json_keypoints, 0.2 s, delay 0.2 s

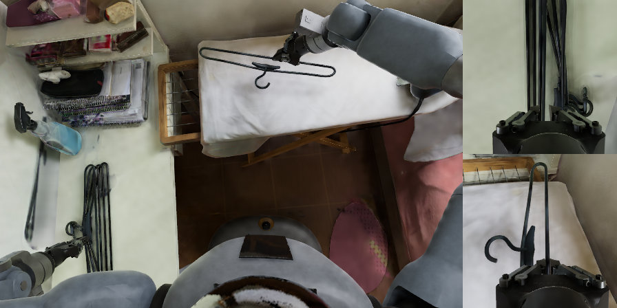R 644 -32 64, 24 52 -82, 97 -19 16, 7. L 82 543 20, 30 4 -95, -18 98 -1, 16. Camera 143 0 869, 23 11 -97, 3 -99 -11
{"right": {"points": [615.5, -95.0, 161.8, 631.0, -29.5, 61.6, 657.0, -34.6, 65.9]}, "left": {"points": [45.1, 537.8, 134.3, 78.4, 560.6, 19.9, 85.0, 525.4, 20.4]}}

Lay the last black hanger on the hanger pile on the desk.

{"right": {"points": [568.7, 2.3, 146.0, 600.6, 69.6, 51.4, 619.4, 65.8, 57.2]}, "left": {"points": [45.2, 537.6, 134.3, 78.4, 560.6, 19.9, 85.1, 524.9, 20.4]}}
